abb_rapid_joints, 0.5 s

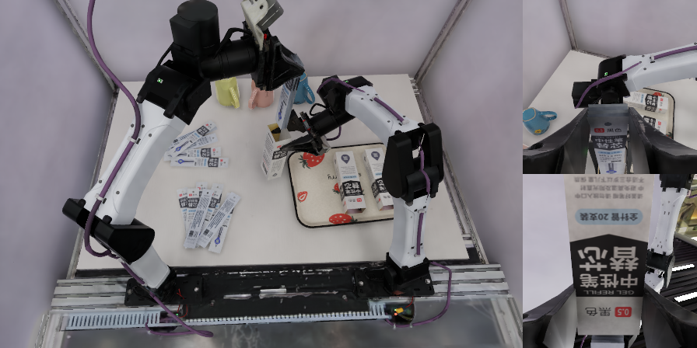R joints 17 122 103 -73 -67 87, 332 -17 227, -31 87 -38, -94 -34 0, 54. L joints -33 98 118 -28 37 4, 341 -31 477, 33 -94 -10, -94 -34 1, 34. Camera -115 39 907, 46 0 -89, -3 -100 -1
T_ROB_R: MoveAbsJ [17.4,122.3,103.1,-73.2,-67.4,87.1], vmax, fine, tool0;
T_ROB_R: g_MoveTo 54.3;
T_ROB_L: MoveAbsJ [-32.9,97.6,118.4,-27.6,36.9,4.2], vmax, fine, tool0;
T_ROB_L: g_MoveTo 33.9;

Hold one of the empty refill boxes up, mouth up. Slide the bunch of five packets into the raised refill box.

T_ROB_R: MoveAbsJ [17.4,122.8,103.9,-73.8,-67.2,87.1], vmax, fine, tool0;
T_ROB_R: g_MoveTo 47.5;
T_ROB_L: MoveAbsJ [-33.0,97.2,118.2,-27.7,36.7,3.8], vmax, fine, tool0;
T_ROB_L: g_MoveTo 23.6;
